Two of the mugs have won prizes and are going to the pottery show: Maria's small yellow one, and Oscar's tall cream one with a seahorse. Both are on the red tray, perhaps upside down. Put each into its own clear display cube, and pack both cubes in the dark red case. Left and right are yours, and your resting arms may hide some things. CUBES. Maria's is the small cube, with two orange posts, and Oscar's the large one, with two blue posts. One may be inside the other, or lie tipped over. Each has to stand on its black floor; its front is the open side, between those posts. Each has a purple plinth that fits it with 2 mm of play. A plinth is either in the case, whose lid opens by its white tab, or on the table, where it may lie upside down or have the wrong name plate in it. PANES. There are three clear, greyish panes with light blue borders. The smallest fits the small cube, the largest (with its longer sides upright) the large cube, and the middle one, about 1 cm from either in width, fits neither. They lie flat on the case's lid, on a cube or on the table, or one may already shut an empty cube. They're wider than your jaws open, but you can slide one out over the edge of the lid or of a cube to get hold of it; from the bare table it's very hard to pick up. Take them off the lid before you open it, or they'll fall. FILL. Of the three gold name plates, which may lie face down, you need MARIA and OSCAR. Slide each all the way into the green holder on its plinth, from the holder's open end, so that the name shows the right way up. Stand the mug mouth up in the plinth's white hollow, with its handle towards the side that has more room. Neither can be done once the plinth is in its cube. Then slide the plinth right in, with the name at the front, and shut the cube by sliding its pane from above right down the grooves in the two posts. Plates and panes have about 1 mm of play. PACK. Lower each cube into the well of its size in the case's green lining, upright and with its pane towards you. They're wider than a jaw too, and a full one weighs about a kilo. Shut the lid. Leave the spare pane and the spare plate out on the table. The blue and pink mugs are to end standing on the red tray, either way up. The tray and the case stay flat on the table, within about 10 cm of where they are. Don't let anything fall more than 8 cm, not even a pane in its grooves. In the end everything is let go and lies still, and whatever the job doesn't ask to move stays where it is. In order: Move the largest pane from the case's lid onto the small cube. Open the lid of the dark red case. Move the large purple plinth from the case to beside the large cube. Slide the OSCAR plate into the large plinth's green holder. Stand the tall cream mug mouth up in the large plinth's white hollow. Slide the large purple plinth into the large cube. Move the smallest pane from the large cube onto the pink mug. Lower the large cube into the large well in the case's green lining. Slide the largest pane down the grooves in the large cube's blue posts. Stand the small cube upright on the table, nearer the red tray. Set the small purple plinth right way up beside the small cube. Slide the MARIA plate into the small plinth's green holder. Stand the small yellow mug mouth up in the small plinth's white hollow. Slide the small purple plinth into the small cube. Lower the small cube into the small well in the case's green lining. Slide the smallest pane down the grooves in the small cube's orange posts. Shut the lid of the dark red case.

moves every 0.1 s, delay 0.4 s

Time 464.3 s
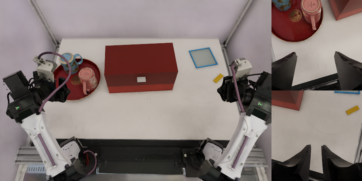C561 R586669346479557580597500525022 L419669352522557579597499474072

hold
hold
hold
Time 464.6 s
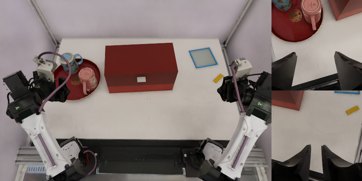C561 R586669346479557580597500525022 L419669352522557579597499474072

done
